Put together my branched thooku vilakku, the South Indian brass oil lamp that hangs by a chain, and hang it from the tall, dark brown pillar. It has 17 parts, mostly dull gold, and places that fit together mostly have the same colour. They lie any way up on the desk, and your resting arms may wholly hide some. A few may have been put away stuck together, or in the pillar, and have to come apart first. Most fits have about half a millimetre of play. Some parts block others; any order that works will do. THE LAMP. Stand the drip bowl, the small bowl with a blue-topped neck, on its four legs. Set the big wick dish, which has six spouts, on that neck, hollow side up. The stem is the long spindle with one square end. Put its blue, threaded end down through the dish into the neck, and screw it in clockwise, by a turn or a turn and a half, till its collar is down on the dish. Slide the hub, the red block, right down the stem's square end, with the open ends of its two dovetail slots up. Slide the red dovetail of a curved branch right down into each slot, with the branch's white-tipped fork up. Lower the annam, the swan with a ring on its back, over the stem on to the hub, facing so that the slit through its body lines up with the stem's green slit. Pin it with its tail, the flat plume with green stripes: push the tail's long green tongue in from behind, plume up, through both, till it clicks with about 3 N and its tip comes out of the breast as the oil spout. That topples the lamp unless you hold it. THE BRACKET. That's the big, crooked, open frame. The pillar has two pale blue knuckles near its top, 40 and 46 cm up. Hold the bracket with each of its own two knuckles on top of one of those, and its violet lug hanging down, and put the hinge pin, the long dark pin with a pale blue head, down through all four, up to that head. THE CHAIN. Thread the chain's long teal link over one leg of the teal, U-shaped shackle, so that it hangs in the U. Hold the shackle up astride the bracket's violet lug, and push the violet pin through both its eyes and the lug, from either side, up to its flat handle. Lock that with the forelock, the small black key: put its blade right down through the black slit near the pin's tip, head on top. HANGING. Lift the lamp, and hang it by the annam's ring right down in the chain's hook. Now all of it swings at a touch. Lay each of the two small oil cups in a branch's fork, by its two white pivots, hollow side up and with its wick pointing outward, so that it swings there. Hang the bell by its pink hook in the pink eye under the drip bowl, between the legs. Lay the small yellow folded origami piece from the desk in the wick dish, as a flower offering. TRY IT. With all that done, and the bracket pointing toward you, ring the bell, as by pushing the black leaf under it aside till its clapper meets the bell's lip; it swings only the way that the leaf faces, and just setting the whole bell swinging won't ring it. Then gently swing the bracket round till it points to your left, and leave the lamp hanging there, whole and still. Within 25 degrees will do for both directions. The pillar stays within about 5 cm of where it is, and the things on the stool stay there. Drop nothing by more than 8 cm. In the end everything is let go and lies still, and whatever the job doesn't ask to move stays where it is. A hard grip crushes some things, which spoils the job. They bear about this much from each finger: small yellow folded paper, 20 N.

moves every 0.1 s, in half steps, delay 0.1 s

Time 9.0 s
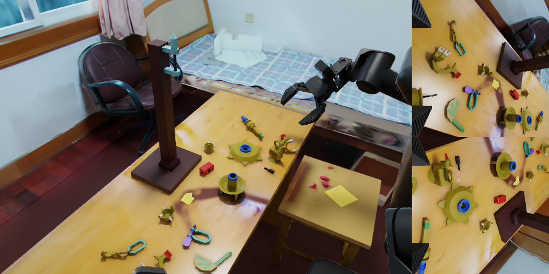C537 R570658483435573481452479585107e688621451 L477657334489557581599515503108e560624246

R473512493512480486493 L545510562525506492500
R474510495513482487494 L541510559524506493500
R473510493513482487494 L541510559524506493500
R471512494512480486500 L542510561525506492500
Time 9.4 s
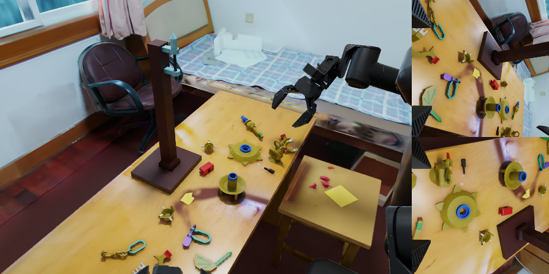C537 R565660481444580479440478577100e683614461 L485659344494545589599511501108e564630250

R472510496512480486500 L543512558524506490500
R473510498513480487495 L543510558524506493500
R473510493513480487495 L542508561524504493500
R474508495511482487500 L541510559525504492500
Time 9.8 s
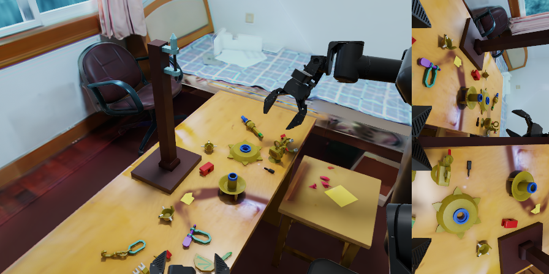C537 R559663479457588479426479564095e672606470 L494661357500527596600505498108e567639256

R470506497513482487495 L543508558525506492500
R466506498513480487500 L544510560525506492500
R466504490510480489500 L541508559524506493500
R460506492513478487495 L524506535513504494500
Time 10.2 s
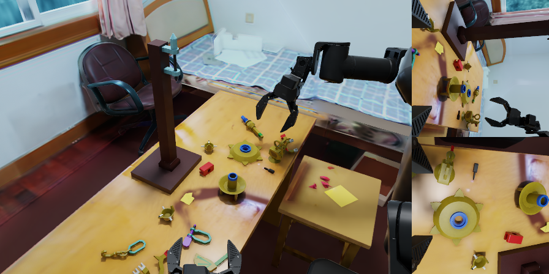C537 R554666478470594482416482551091e660608473 L502663368505512599600501495108e570645263

R456510489516474483495 L507502512
R451512485516472483493
R451512488516472483495
R456512489516474483493
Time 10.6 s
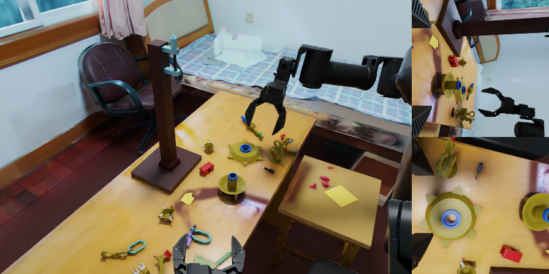C537 R547669476484598488406489533084e646612474 L502663368505511599600500495108e571646265

R462508491512478486495e431486502
R470506493510482489500e445478506
R484502500507490493500
R487504498506492494500
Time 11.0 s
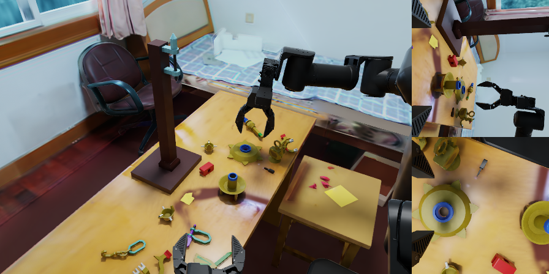C537 R541670474494600494402495520080e633611474 L503663369505511599600500495108e571646265

R487506498506492494500
R485504498506492494500e473478505
R487504498505492492500e474472507
R488502503506492494500
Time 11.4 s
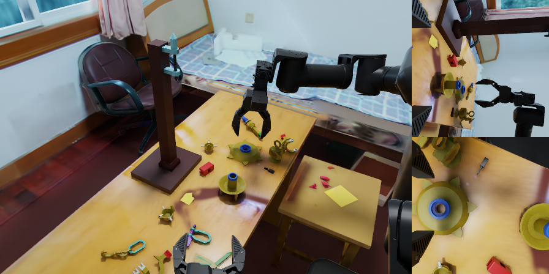C537 R538671474499600498401499514080e628609474 L503663369505511599600500495108e571646265

R487504498506490494500
R492504498504494495500
R496502500e493484504
Re500484507
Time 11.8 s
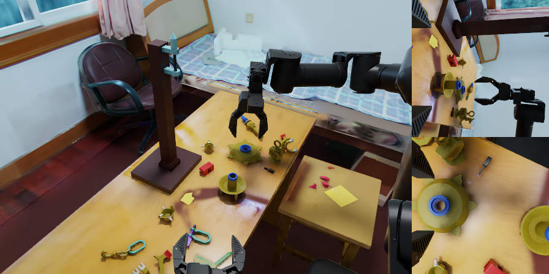C537 R537672473501600500401501510080e625607474 L503663369505511599600500495108e571646265

R502498508
hold
hold
hold
hold
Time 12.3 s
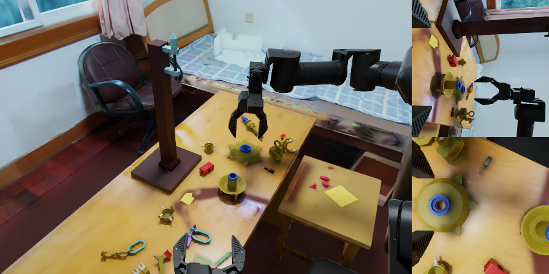C537 R537672473501600500401501510080e625606474 L503663369505511599600500495108e571646265

hold
hold
hold
R500522500500500500479
R500540500501500502479
